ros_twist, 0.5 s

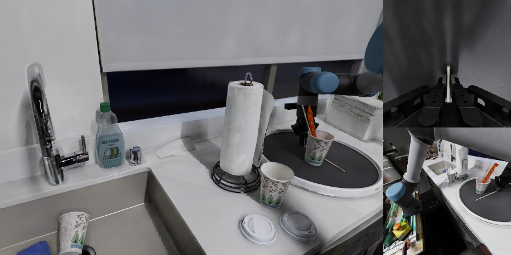R 661 -233 41, -21 1 -98, -5 -100 0, 4. Camera 52 552 472, 84 -36 -41, -38 -92 5

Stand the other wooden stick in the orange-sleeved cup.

twist: {linear: {x: 0.006, y: -0.016, z: 0.112}, angular: {x: 0.00, y: -0.01, z: 0.00}}
gripper: {position: 0.000}
